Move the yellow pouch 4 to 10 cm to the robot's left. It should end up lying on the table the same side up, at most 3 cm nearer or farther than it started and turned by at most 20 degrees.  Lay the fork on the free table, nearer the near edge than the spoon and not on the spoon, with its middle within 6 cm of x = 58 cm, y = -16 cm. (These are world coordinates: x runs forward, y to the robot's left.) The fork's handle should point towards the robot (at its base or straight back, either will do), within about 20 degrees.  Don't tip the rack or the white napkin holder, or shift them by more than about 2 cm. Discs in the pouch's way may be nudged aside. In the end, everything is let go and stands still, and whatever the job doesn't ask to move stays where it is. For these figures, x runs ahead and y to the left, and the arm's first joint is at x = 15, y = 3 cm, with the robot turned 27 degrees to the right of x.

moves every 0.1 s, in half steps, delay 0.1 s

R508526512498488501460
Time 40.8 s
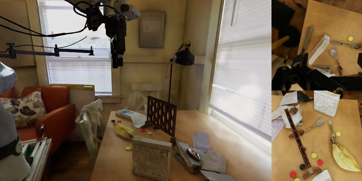C513 R486516380503599487468514594088e374443342

R514552525498476504460
R514550525498476504460
R519564531497470505460
R524570534495466504461
R526568533495464504470
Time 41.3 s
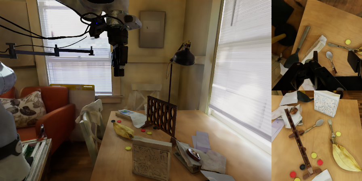C513 R488525384502599486456513589049e379442343

R528576536494462505479
R530580538494460505488
R530574535495462504500
R528576536495460504500
R530578538494458505500
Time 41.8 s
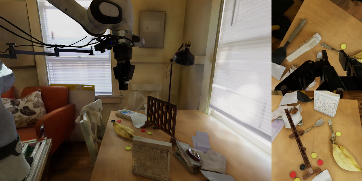C513 R491538391501599485439512578027e388441346

R527572535494460502500
R530576538494460502500
R531578539495458504500
R528572536495460504500
R530576538494460505500
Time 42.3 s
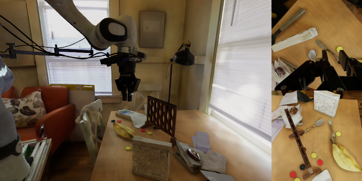C513 R495552397501599483422512561027e399441351

R532576541494458505500
R535570541495460504500
R538572544495460504500
R540576547495458504500
R538570544495462504500
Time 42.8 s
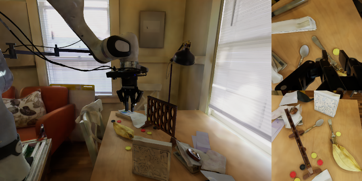C513 R498568404502598480408510539027e411444358

R539574546495460507500
R539578546495458507500
R539572543497462505500
R538578541497460505500
R535584538495458504500
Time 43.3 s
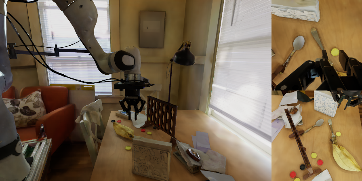C513 R501582410502598479402506517027e423449365

R533576535495462504500
R529580531495462504500
R528576526497462505500
R525570523498464504500
R525556520500472503500
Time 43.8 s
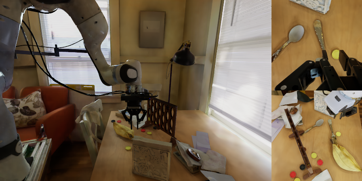C513 R503596413503597477400503497027e432455370

R523546517498476501500
R522536513498478501500
R520530511500480500500
R519524510500484500500
R519522510500486500500
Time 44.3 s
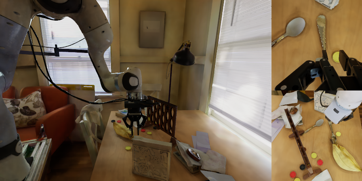C513 R504604415504597476401500484027e438459373

R518520508499486498500
R519520507500486497500
R518520508500488497500
R518514508502490499500
R518508506502492499500
